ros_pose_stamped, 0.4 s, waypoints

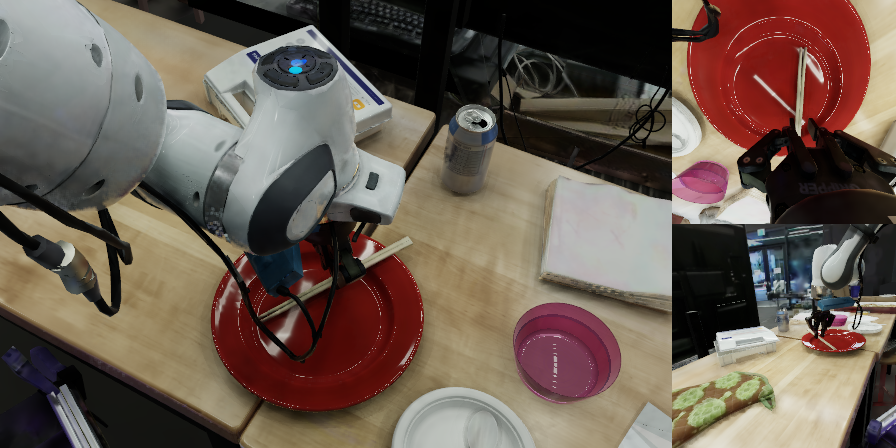R 437 113 35, 11 -1 -99, 19 98 1, 29. Camera 142 -252 719, 39 48 -78, 78 -63 0
pose: {position: {x: 0.4367, y: 0.1134, z: 0.0352}, orientation: {x: 0.093, y: 0.994, z: 0.001, w: 0.055}}
gripper: {position: 0.0291}

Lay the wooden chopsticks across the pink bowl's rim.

pose: {position: {x: 0.4414, y: 0.1110, z: 0.0196}, orientation: {x: 0.085, y: 0.995, z: -0.005, w: 0.058}}
gripper: {position: 0.0218}
